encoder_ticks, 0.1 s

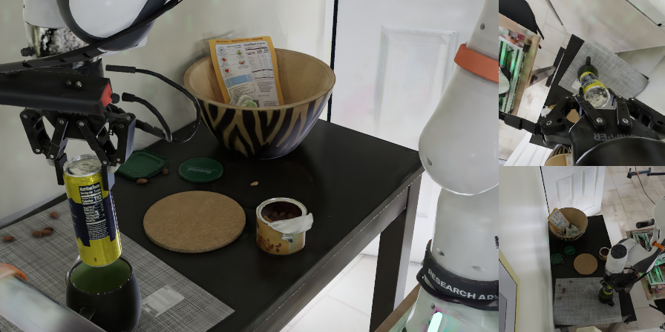R joints -1 -7 35 -131 5 125 94, 409 286 269, 0 1 -100, 89 45 0, 58. Camera -249 753 756, 55 -66 -52, -77 -64 0
2040,1964,2446,553,2102,3474,3115,58

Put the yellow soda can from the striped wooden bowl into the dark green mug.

2035,1985,2454,531,2081,3523,3131,18
